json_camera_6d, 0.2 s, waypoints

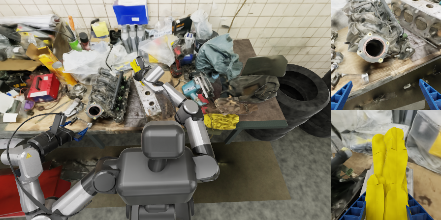R -171 -242 1160, -39 -26 89, 87 -43 25, 48. L -455 84 889, 30 -36 88, 93 31 -19, 101. Camera 1044, 0 -52 -85
{"right": {"position": [-0.171, -0.242, 1.160], "rotation": [-0.313, -0.866, -0.390, 0.868, -0.427, 0.253], "gripper": 0.048}, "left": {"position": [-0.455, 0.084, 0.889], "rotation": [0.203, -0.880, -0.428, 0.933, 0.307, -0.189], "gripper": 0.101}}

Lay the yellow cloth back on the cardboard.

{"right": {"position": [-0.171, -0.238, 1.172], "rotation": [-0.305, -0.868, -0.390, 0.871, -0.421, 0.255], "gripper": 0.006}, "left": {"position": [-0.455, 0.084, 0.889], "rotation": [0.203, -0.880, -0.428, 0.933, 0.307, -0.189], "gripper": 0.101}}
